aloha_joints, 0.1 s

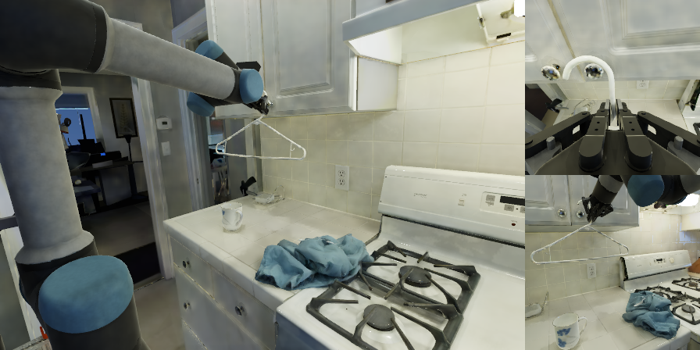R joints -177 -90 100 -157 -89 9, 640 165 474, 85 5 -53, -3 -99 -13, 8. Camera -85 -446 443, 74 64 -21, 65 -76 -6
[-3.097, -1.575, 1.738, -2.745, -1.559, 0.150, 0.09]

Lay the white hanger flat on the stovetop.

[-3.214, -1.610, 1.831, -2.620, -1.517, 0.058, 0.00]
